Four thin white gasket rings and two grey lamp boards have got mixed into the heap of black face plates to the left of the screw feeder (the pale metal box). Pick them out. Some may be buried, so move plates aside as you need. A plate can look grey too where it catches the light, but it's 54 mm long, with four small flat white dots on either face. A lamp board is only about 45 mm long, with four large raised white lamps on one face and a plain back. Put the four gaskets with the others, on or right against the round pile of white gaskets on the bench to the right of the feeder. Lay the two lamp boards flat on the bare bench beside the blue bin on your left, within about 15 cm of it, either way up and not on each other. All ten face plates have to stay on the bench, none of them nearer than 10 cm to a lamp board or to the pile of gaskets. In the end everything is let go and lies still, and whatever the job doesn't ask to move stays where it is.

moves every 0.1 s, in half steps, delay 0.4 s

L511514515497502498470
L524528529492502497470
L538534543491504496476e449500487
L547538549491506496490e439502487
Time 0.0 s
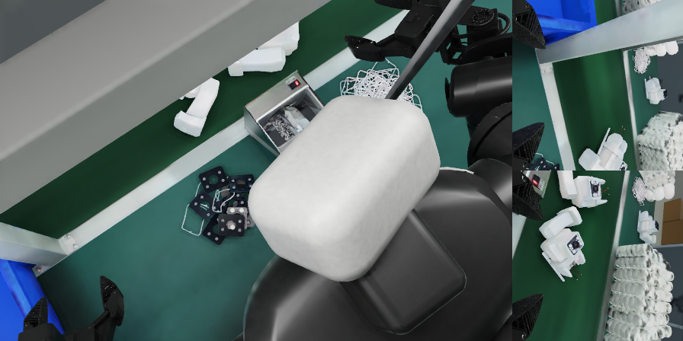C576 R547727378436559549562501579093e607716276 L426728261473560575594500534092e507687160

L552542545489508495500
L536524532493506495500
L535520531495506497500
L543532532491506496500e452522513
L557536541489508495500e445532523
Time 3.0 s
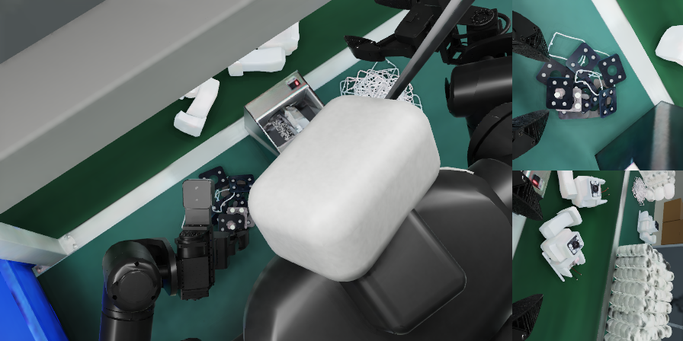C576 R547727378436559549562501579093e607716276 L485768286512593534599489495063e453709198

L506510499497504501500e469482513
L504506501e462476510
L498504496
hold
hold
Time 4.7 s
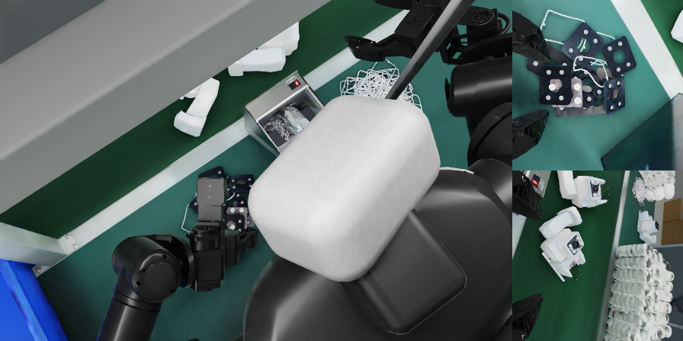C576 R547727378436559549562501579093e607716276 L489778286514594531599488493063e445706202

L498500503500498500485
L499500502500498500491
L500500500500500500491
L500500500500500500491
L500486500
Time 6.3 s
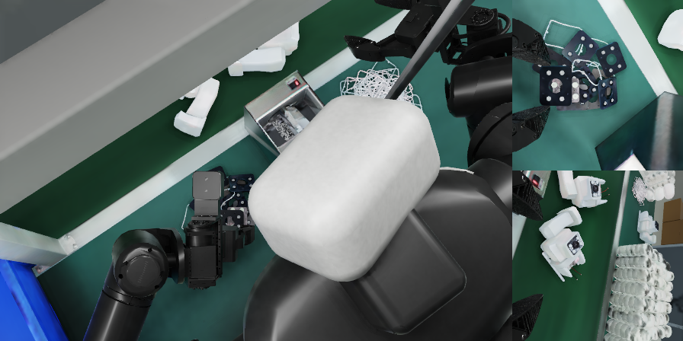C576 R547727378436559549562501579093e607716276 L489768287514594530599488494053e441704204

L455524460477490509490
L450528456476490510490
L457524463480492508490
L460524463480492508490e472476512
L453528456476490510490e465472515
L458522462480494508490
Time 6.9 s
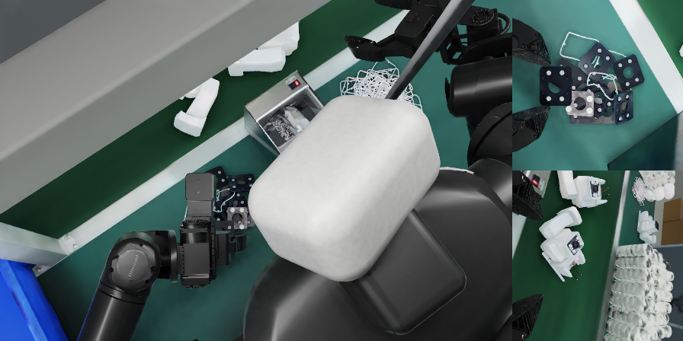C576 R547727378436559549562501579093e607716276 L484771282510597521600490498053e440703205

L476526479488496504490
L483532486492498504490
L492528490e490490508
L501516496e484486509
L495506497500500500514
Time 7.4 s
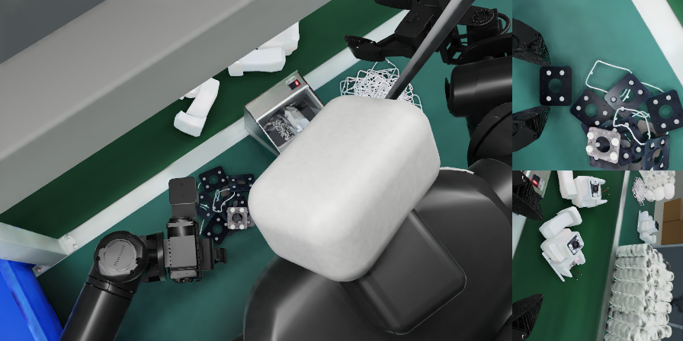C576 R547727378436559549562501579093e607716276 L473777271501600503600499507053e434698207

L499504497500500500508
L498502499500500500505
hold
hold
hold
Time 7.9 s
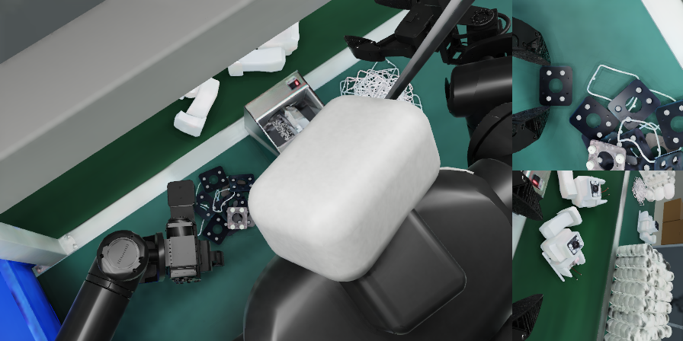C576 R547727378436559549562501579093e607716276 L471782270500600500600500508057e432696208

L500486500
L500472500
L499456502
L498448503
L497458505e472466510
L497470505e469464513
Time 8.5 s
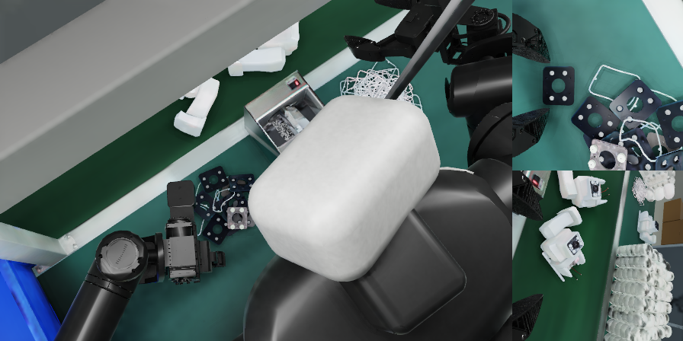C576 R547727378436559549562501579093e607716276 L472781270500600500600500508060e432696208

L497484498
L501496498
L501500498
hold
hold
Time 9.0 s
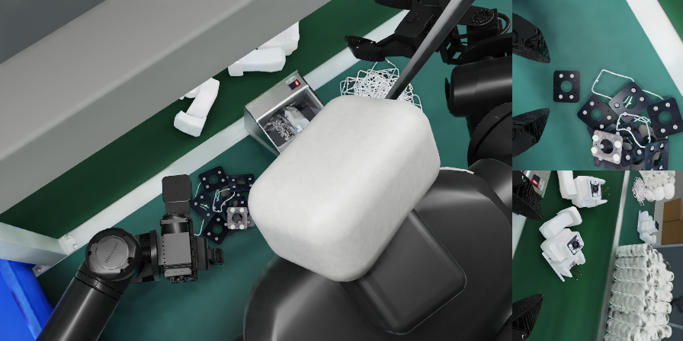C576 R547727378436559549562501579093e607716276 L471771270500600500600500508060e427690209

L508496517497498501467
L515494535494498501467
L525494556492500502475
L528492565490500500491e497498604
L524494557492500502500e491482595
L517496557491500503500
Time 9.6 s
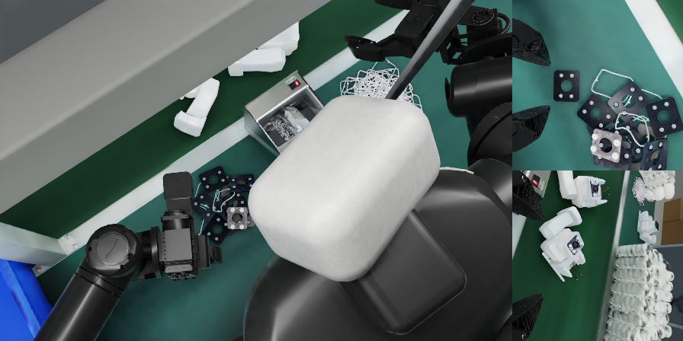C576 R547727378436559549562501579093e607716276 L472770272500600499600500508044e427690213

L524500560489500502500
L524500565491500503500
L522502564491500503500
L524506567491498503500
L525506563491498503500e534474591
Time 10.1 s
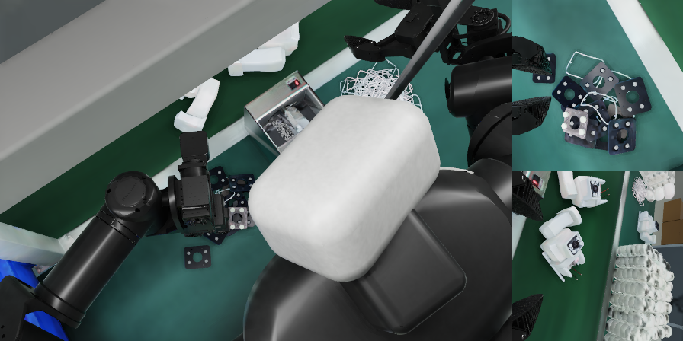C576 R547727378436559549562501579093e607716276 L479768286500599489600501509028e428690235

L512504535493500503500e514468561
L504504529495500504500
L509508530493500503500
L515506535
L510506528496500502500e519468547
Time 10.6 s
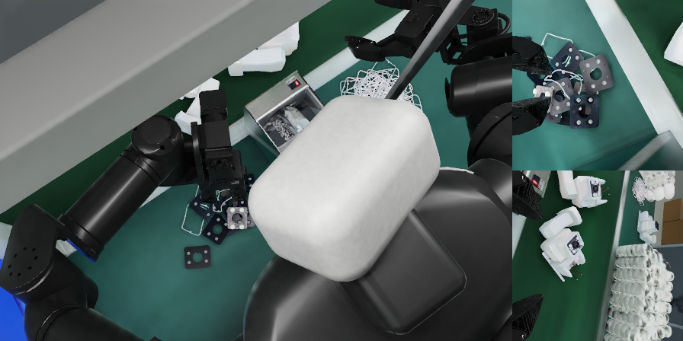C576 R547727378436559549562501579093e607716276 L486769301499598481599503510028e435686257

L508504520e513460545
L496502517
L499504512497500501500
L505504511e514476526
L504502512497498501500e512470528
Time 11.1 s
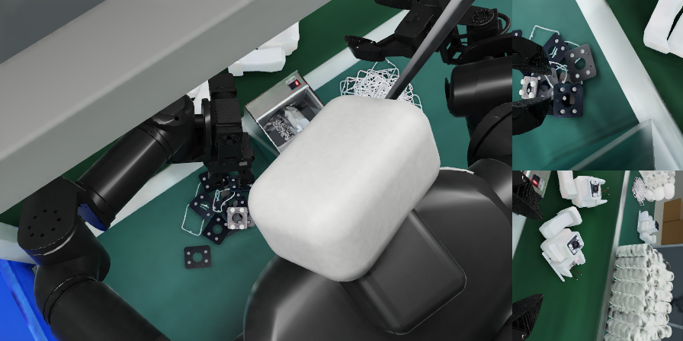C576 R547727378436559549562501579093e607716276 L489770308499597477599504510028e440682268

L497500512
L500504510
L503504509
L503502507e511486515
Le507486512
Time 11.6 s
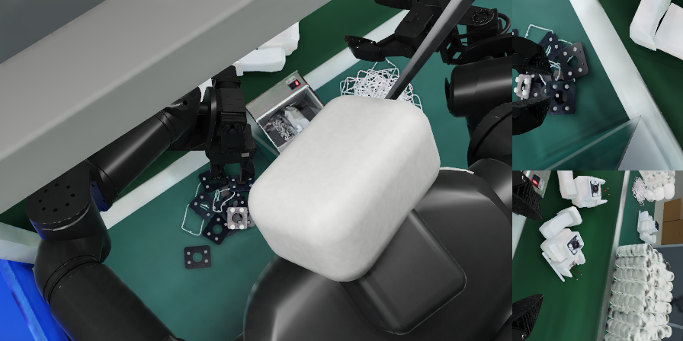C576 R547727378436559549562501579093e607716276 L490771311499597475599504510028e443676274

L496500502
hold
hold
hold
hold
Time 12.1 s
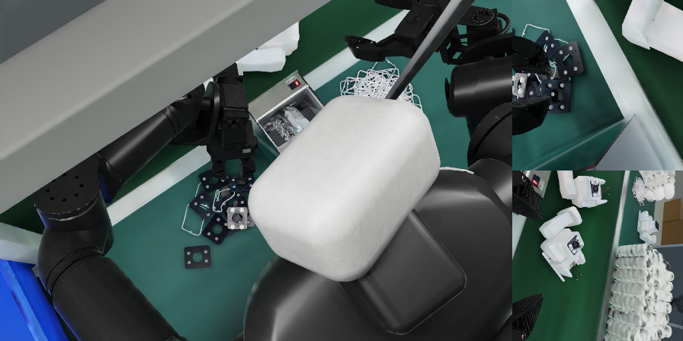C576 R547727378436559549562501579093e607716276 L490771313498597475599505510028e445674276

L499512497
L499526494
L500534490
L501532488
L501522491
L499512494
L499506497
L499504497
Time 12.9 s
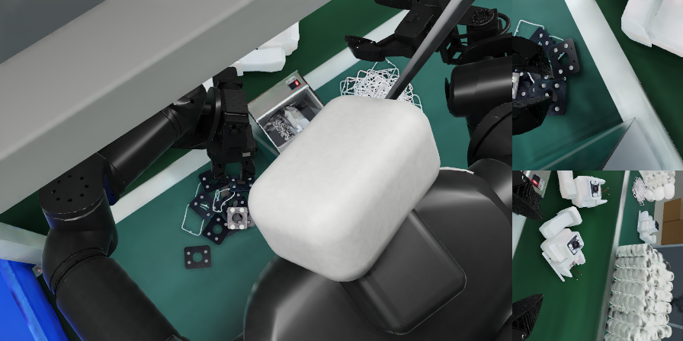C576 R547727378436559549562501579093e607716276 L490776312498597475599505511028e445676276

L501502498499502502481
L501502498499502502481
L501500498500500500487
L498500499500500500491
L498500499500500500491
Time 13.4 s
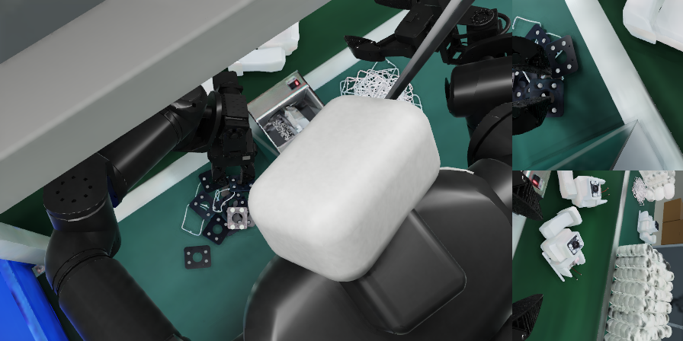C576 R547727378436559549562501579093e607716276 L490778311498597475599505511025e446677276

L500500500500500500491
L500486500
L500472500
L501458503
L499450504
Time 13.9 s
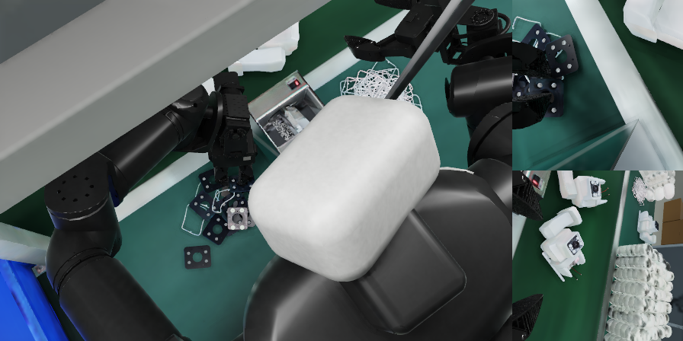C576 R547727378436559549562501579093e607716276 L490778311497597475599505510019e446677276

L499458504
L499470504
L501484503
L501492503e501488506
Le501490506
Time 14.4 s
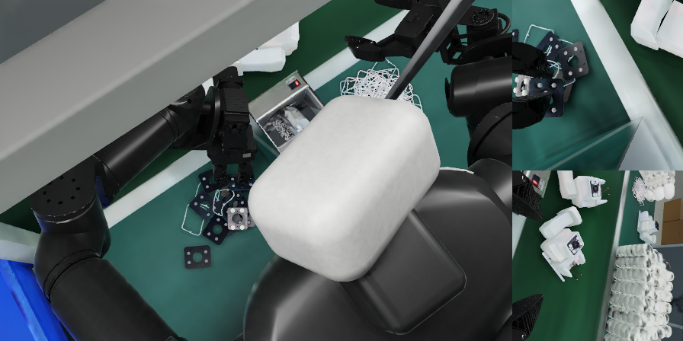C576 R547727378436559549562501579093e607716276 L490770311497597474599506510019e443674276

hold
hold
hold
hold
hold
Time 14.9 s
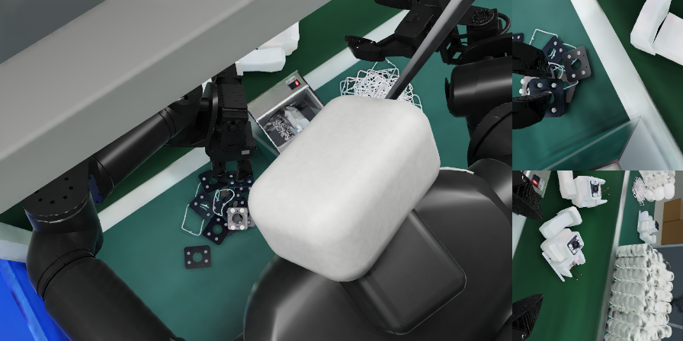C576 R547727378436559549562501579093e607716276 L490768311497597475599506511019e441671275

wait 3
L483502493506500499490
L464502485513500499490
L443500478518500498490
L438496474521500497490
L441496477518498498490
L444498476519500496490
L438500474522500496490
L435500470521498497490
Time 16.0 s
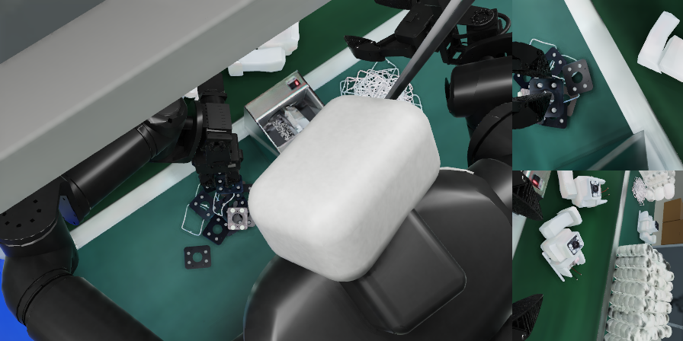C576 R547727378436559549562501579093e607716276 L482768308498599485599504510019e433670267

L437508472521498497490
L439516473521500497490
L438520470518498498490
L443528470519498496490
L443536473521498497490
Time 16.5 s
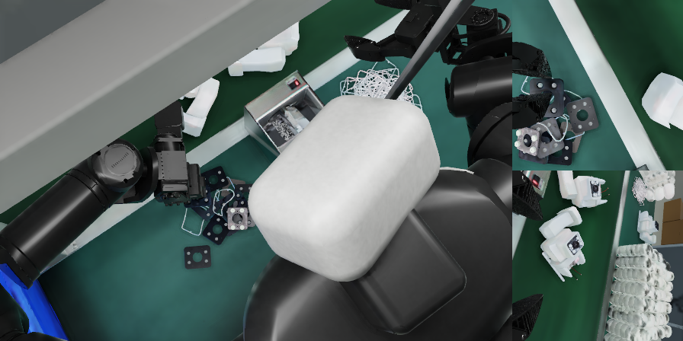C576 R547727378436559549562501579093e607716276 L466769302500600505600499510019e419667245

L461528476513498499490
L482528480e503514468
L490532493503500499490e506520485
L491526496
L492514497
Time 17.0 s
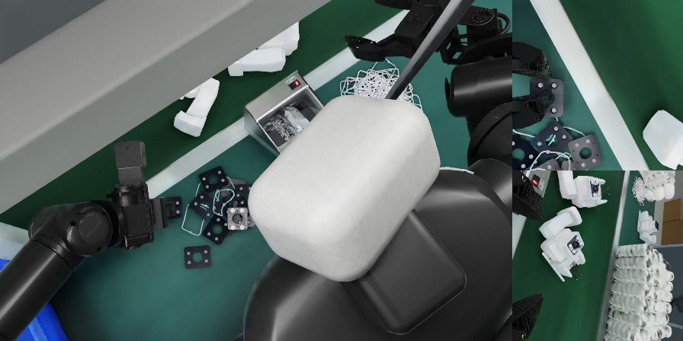C576 R547727378436559549562501579093e607716276 L452775297503597524599495509019e415667224

L494506501500498500514
L494502501500500500508
L496502499500500500505
L494502501
L494500501
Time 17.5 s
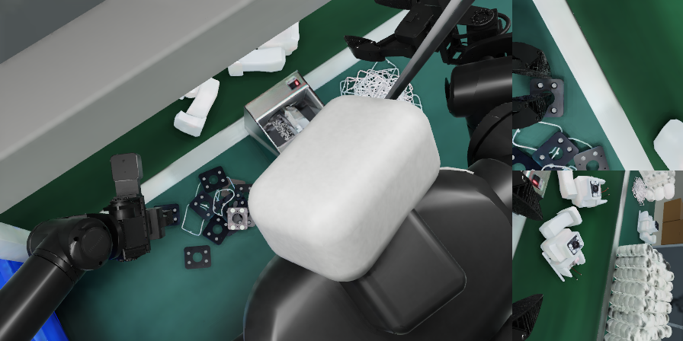C576 R547727378436559549562501579093e607716276 L451780295503597525599494509019e416669220

hold
L497486501
L498472499
L499456502
L501446503
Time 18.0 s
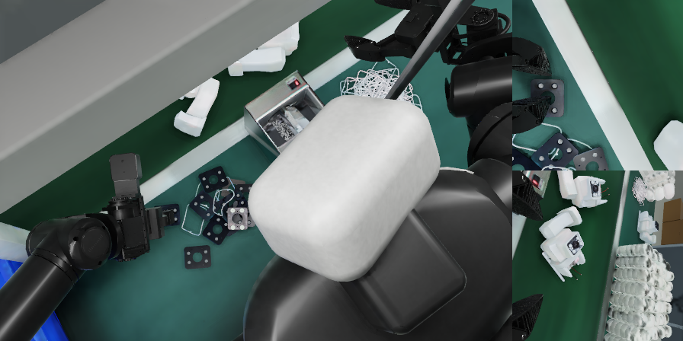C576 R547727378436559549562501579093e607716276 L450781295504597525599494509026e416669220

L499454504
L499468504
L500484500
L500494500
hold
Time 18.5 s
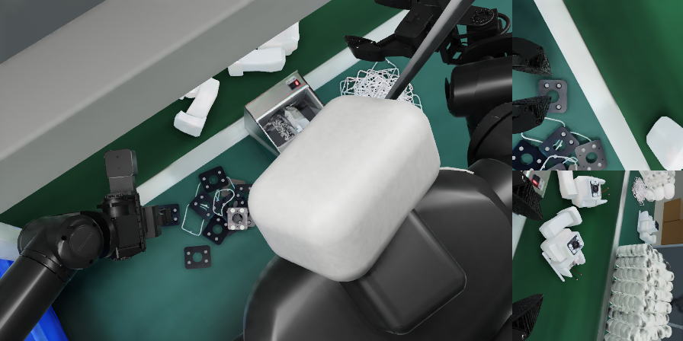C576 R547727378436559549562501579093e607716276 L450772295503597525599494510026e415666218

hold
L517502511497496501537
L530504523493492500537
L547508537488488499528
L550512547487486501511
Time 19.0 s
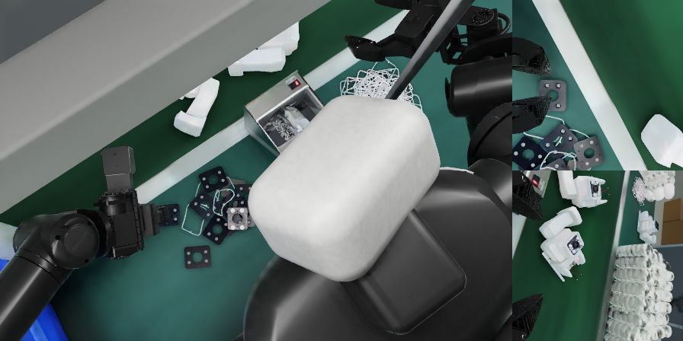C576 R547727378436559549562501579093e607716276 L450769295503597525599494510026e414665217

L549510541491490499500
L548510540489488498500
L550512544486484500500
L553512546488486499500e537542566
L531508526494494498500e523530530
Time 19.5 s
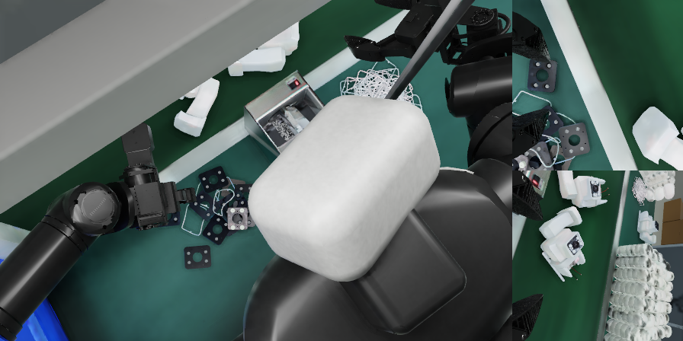C576 R547727378436559549562501579093e607716276 L459771302501599517598496519062e417670231

L525506520494494498500
L526506522493490500500
L534506525494492498500
L524506519494494501500
L516504516496494502500
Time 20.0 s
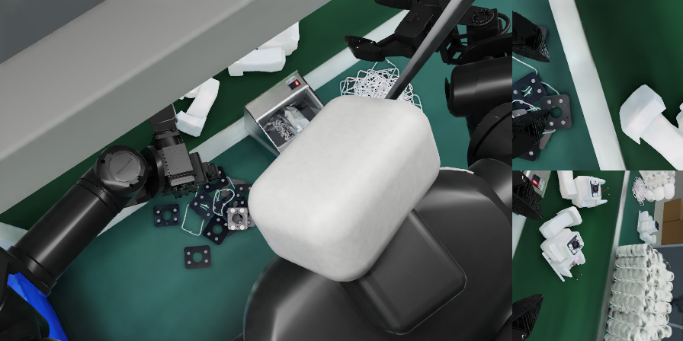C576 R547727378436559549562501579093e607716276 L469773310500600508595497530062e423677245

L514502512
L510502510497498498500
L509502508
L507502507497496501500
L509502508
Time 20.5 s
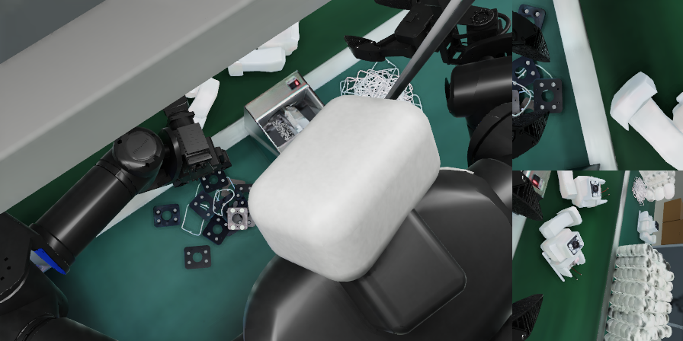C576 R547727378436559549562501579093e607716276 L475774315499600503593499536062e427679252

L509502508
L510502507498498499500
L507502505e503490514
Le500488510
hold
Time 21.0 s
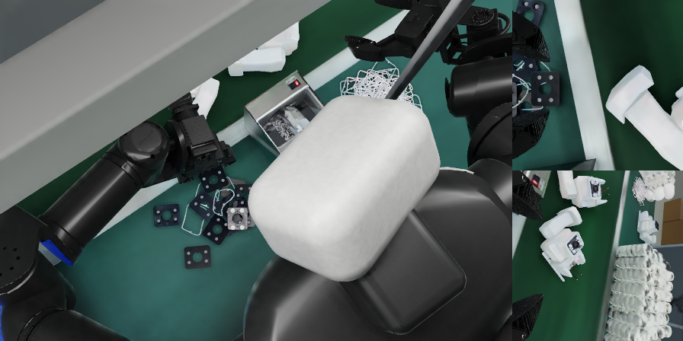C576 R547727378436559549562501579093e607716276 L477775317500600501593500537062e429680255

hold
hold
hold
hold
hold
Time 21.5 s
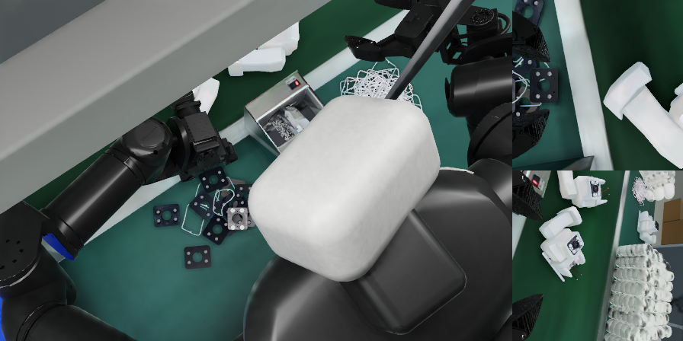C576 R547727378436559549562501579093e607716276 L478775318500600500592500538062e430679257

L500514500
L498526499
L498530496
L501528496
L501520498
L499512497
L499506497
L499504497
L501502498500500500480
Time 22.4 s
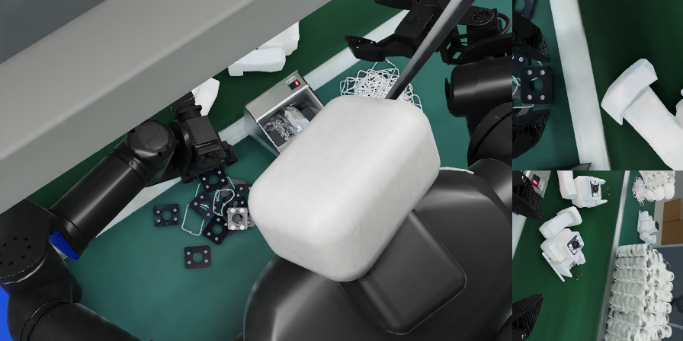C576 R547727378436559549562501579093e607716276 L478780318500600500592499539062e431681258

L501502498500500500480
L501502498499500502485
L501500498499500502491
L501500498500500500491
L499500497500500500491
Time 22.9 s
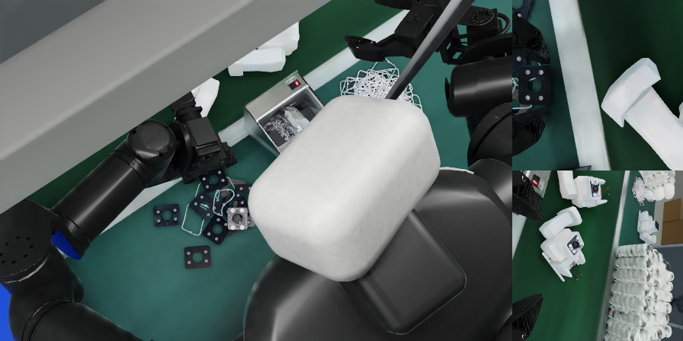C576 R547727378436559549562501579093e607716276 L478781318500600500592500539055e432681258

L499478497
L500456500
L500446507
L499448509
L498470506
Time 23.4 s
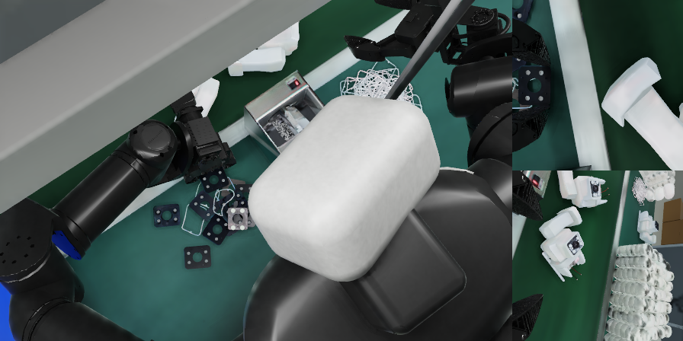C576 R547727378436559549562501579093e607716276 L478781317500600500592500539052e432681258

L498488506
L498496503
L499496502
L499496502
L499496502
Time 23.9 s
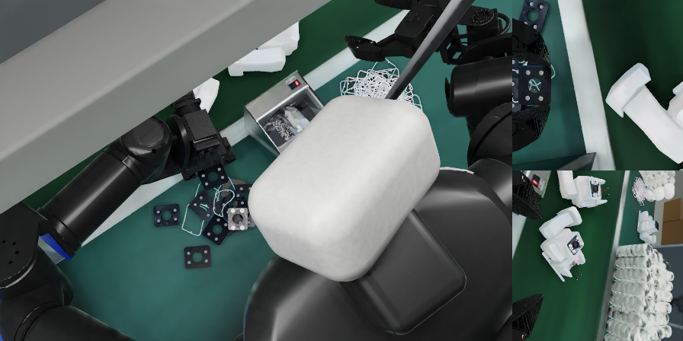C576 R547727378436559549562501579093e607716276 L478772317500600500592500538052e429678257

L498496503
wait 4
L481504485
L463508472
L448512462503500499490
L446514456
L442516450502500501490
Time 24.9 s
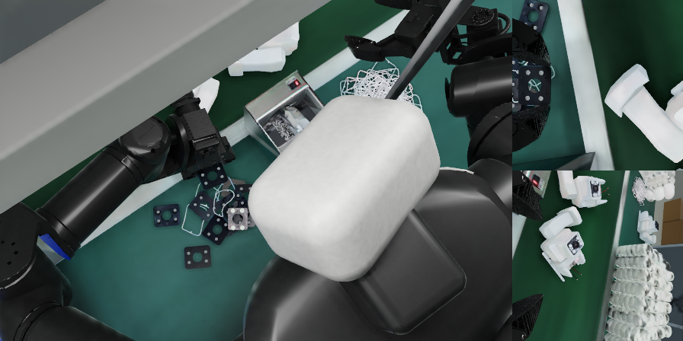C576 R547727378436559549562501579093e607716276 L477771317500600500592500539052e428677256

L467512467
L468512466
L457512461502500497490
L441516452e481498439
L457524461e492506456
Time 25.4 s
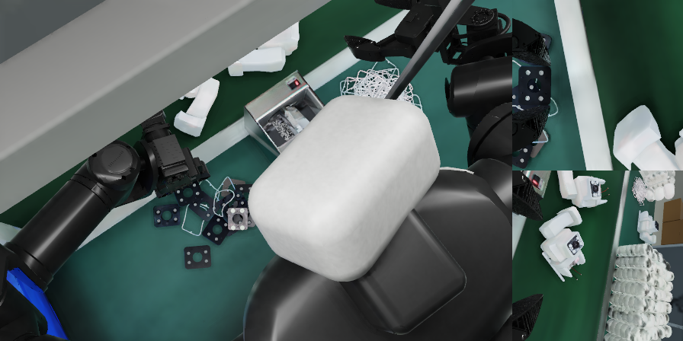C576 R547727378436559549562501579093e607716276 L464774309499600503592500539053e422675244

L475530476501500498490
L486524488
L493518493
L501512496500500500514
L503508495499500502508
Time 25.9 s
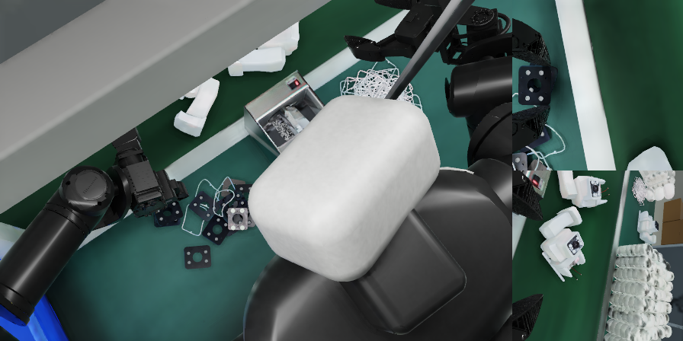C576 R547727378436559549562501579093e607716276 L454778300501600504592498539052e419675235

L504504498500500500505
L505502496
L504502498
L502502497
L502488497
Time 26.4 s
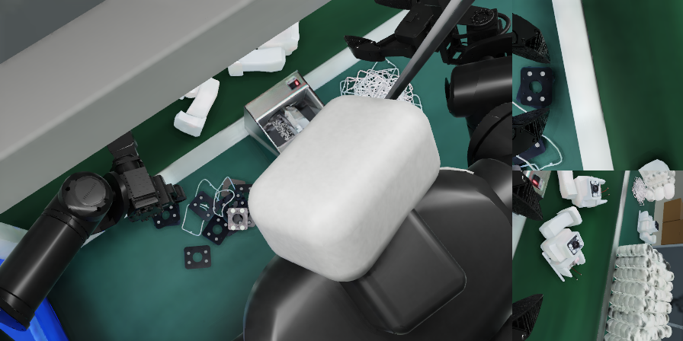C576 R547727378436559549562501579093e607716276 L452780299500600504592498539060e419675233

L501474498
L499456502
L498446506
L498454506
L497468505
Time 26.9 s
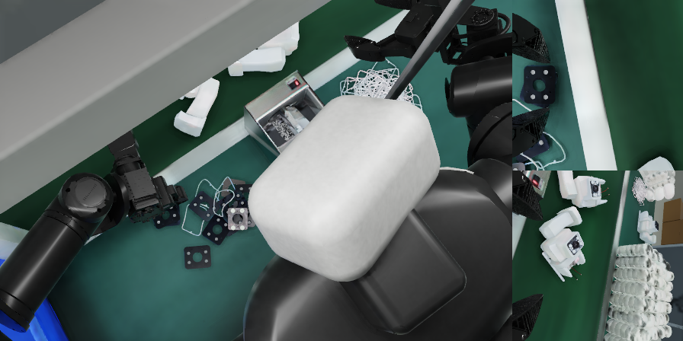C576 R547727378436559549562501579093e607716276 L453779298501600504592498539060e419675233

L498484503
L498492503
L499496502
L499496502
hold
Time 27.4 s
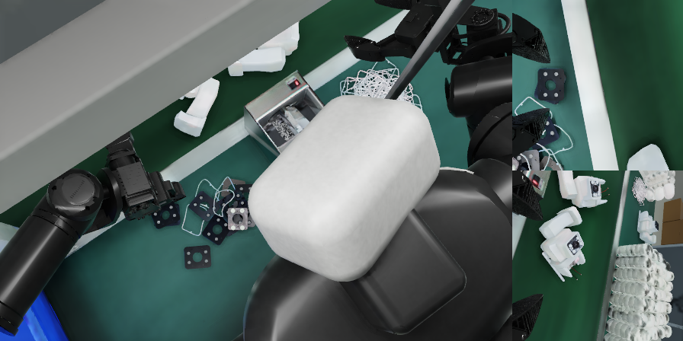C576 R547727378436559549562501579093e607716276 L453770299500600504592498539060e417671231

hold
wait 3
L522500496502506501460
L544502492504512501460
L568504486507518500468
L575506483507520500486
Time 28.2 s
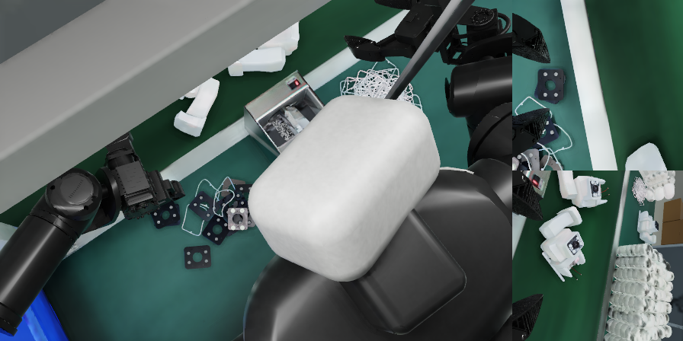C576 R547727378436559549562501579093e607716276 L453769299500600504592498539060e417671231

L580506482507520500495
L577506483507520500500
L580506479507520500500
L578506481507520500500e517536504
L556504485504514498500e513528502
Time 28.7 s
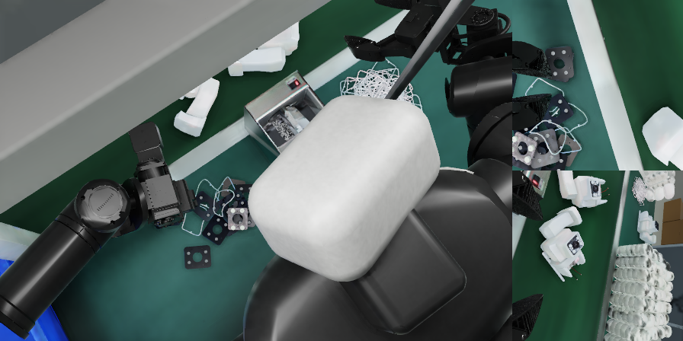C576 R547727378436559549562501579093e607716276 L465769297500599510596498527020e418674231

L550502491504512498500
L545502494506512502500
L552502487504512498500
L541504487503510499500
L532504493503508499500
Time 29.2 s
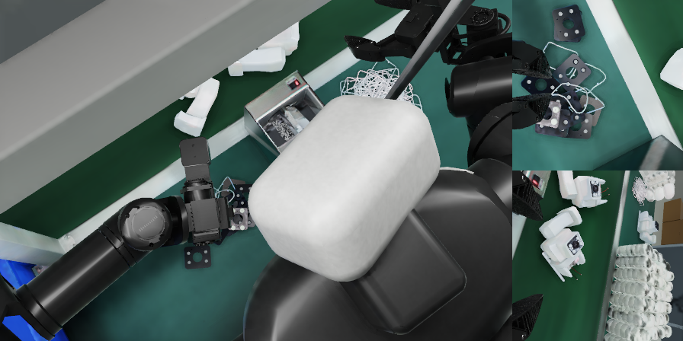C576 R547727378436559549562501579093e607716276 L481770294501599517599497512019e421680232

L526504491
L519502494500504500500
L518502495502504501500
L518502495
L515504493501504498500
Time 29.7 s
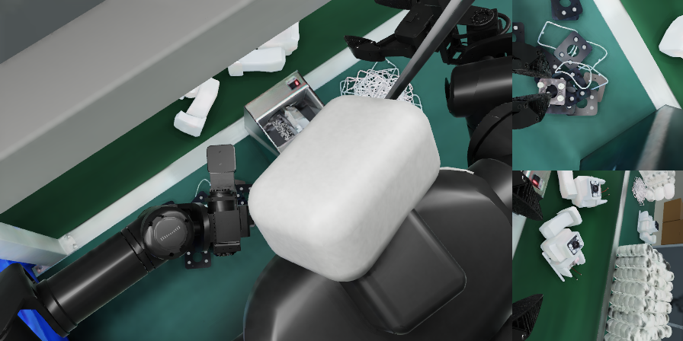C576 R547727378436559549562501579093e607716276 L490770292502598520600497504019e423683234

L515502496
L513502495500504500500
L515502496
L511504495
L508502496e497494508
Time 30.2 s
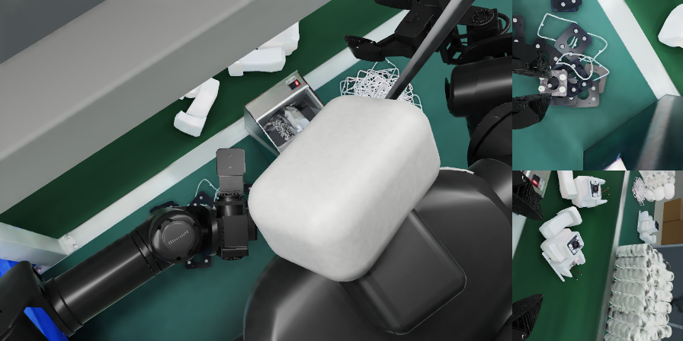C576 R547727378436559549562501579093e607716276 L493770292502598522600497501019e424685235

L504502498e497492508
hold
L504502498
L502502497
hold
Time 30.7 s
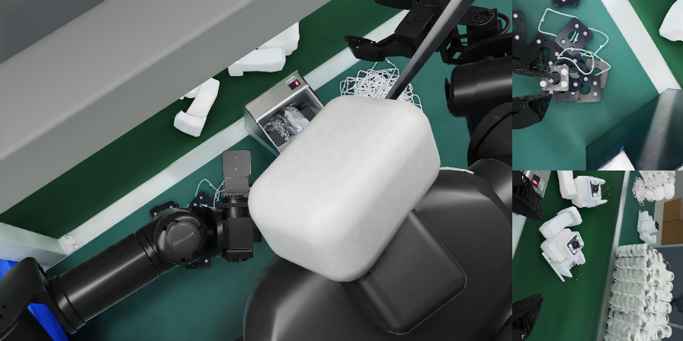C576 R547727378436559549562501579093e607716276 L495771291502598522600498500019e424685236

hold
hold
hold
hold
L501512503497500501500
L501526506493500500500
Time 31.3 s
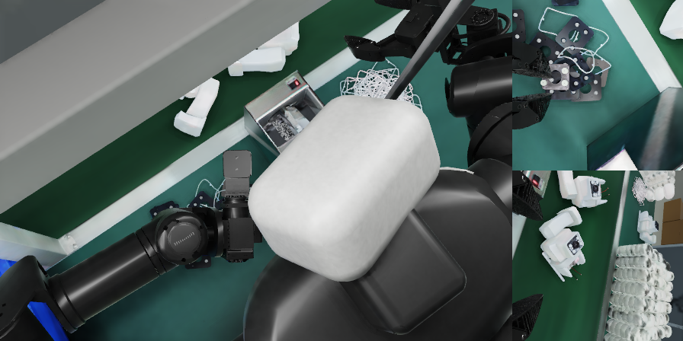C576 R547727378436559549562501579093e607716276 L496771291503598521600497499019e425685237

L501528506491500499500
L500524507493500500500
L498518506
L499512502
L498506499
hold
L500502500500500500481
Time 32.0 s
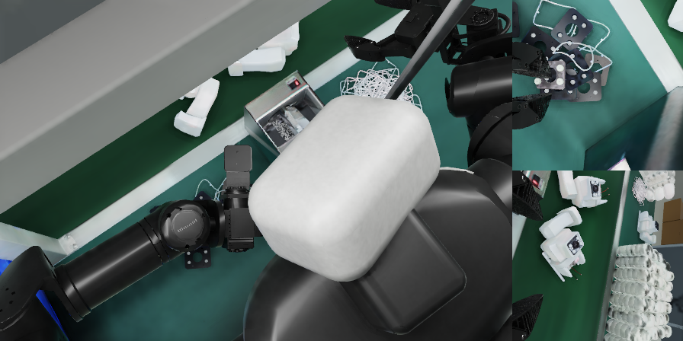C576 R547727378436559549562501579093e607716276 L496776292503599517600497499019e426686240

L500502500500500500481
L500502500500500500488
L500500500500500500493
L500500500500500500493
L500500500500500500493
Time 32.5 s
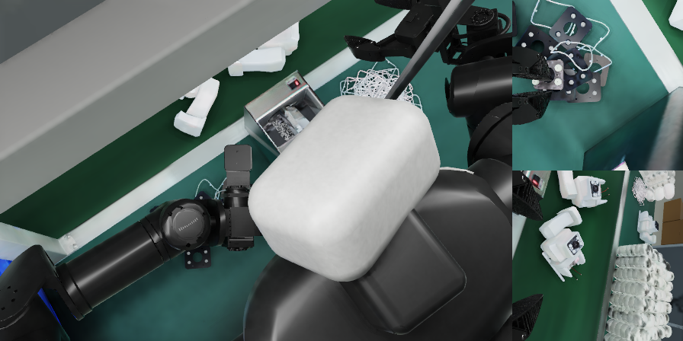C576 R547727378436559549562501579093e607716276 L496777292503599516600497499009e426686241

L500482500
L500464500
L499456504
L498460506
L499476504
L498490503
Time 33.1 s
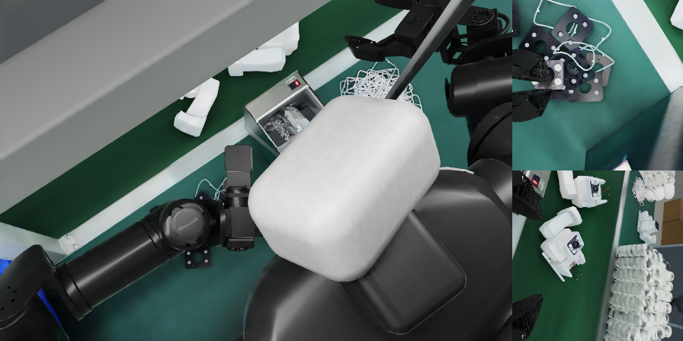C576 R547727378436559549562501579093e607716276 L496775292503599515600497499007e426686241

L499496502
L498496503
L498496503
L499496502
hold
